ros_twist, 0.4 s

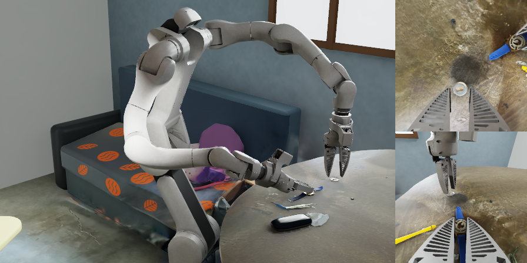R 505 -54 25, 56 70 -45, 77 -63 -2, 24. L 578 109 30, -2 1 -100, -90 -43 1, 43. Camera 785 -1754 819, -36 87 -33, 92 39 0

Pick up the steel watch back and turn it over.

right_twist: {linear: {x: 0.000, y: 0.000, z: 0.001}, angular: {x: 0.00, y: 0.00, z: 0.00}}
right_gripper: {position: 0.035}
left_twist: {linear: {x: 0.000, y: 0.000, z: 0.000}, angular: {x: 0.00, y: 0.00, z: 0.00}}
left_gripper: {position: 0.045}
